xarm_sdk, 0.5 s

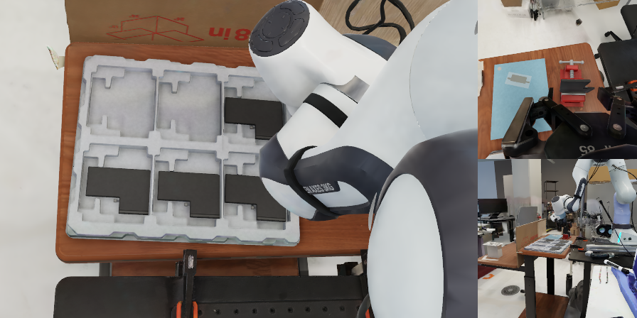R 455 -152 86, -11 -59 -80, -98 19 0, 78. Camera 148 200 851, 38 -19 -91, -9 -98 16
arm.set_servo_cartesian([455.1, -152.0, 86.2, -179.7, -37.0, -101.3])
arm.set_gripper_position(767)

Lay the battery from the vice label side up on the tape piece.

arm.set_servo_cartesian([457.0, -158.5, 79.5, -180.5, -59.5, -101.4])
arm.set_gripper_position(771)
